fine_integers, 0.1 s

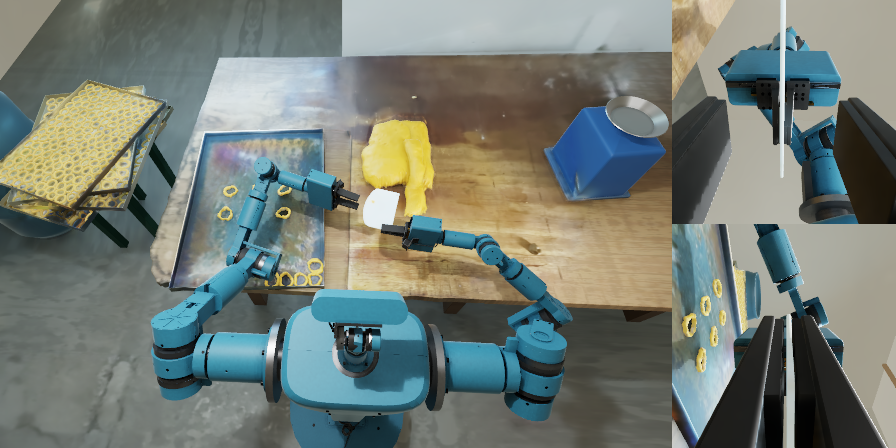R 413 -93 233, 13 99 0, 0 0 100, 3. L 510 3 234, -34 -94 0, 0 0 100, 39. Camera -148 23 1215, 50 3 -86, 4 -100 -1
41286,-9253,23284,1377,21524,21496,272,50966,296,23419,15577,-2705,-2679,3922

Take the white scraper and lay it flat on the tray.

41409,-9534,23258,1436,21542,21452,0,49912,-2452,23580,15561,-2701,-2663,2107
